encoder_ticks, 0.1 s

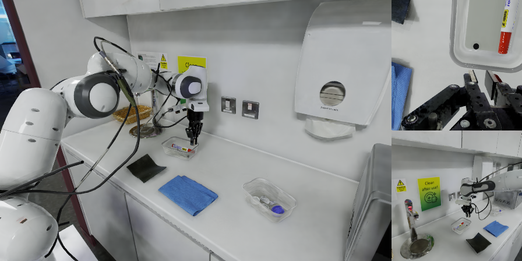R joints 18 35 -15 -75 9 101 78, 679 96 88, -14 -2 -99, 95 27 -14, 19. Camera 46 -538 574, 65 63 -43, 69 -72 -2
2258,2449,1881,1198,2148,3203,2930,19

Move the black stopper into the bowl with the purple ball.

2268,2472,1879,1240,2149,3161,2979,19
